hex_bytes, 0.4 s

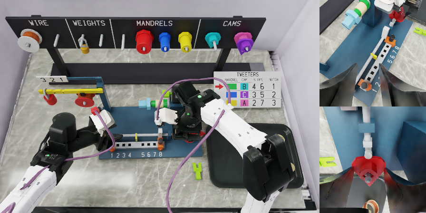R 129 873 346, -24 97 -1, -4 0 100, 59. L -119 781 313, 80 34 50, 53 1 -85, 42. Camera 951, 2 89 46, 100 -3 0

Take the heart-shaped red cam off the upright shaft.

7FE7FE80C8097FF7FDCB7800800800800800800817
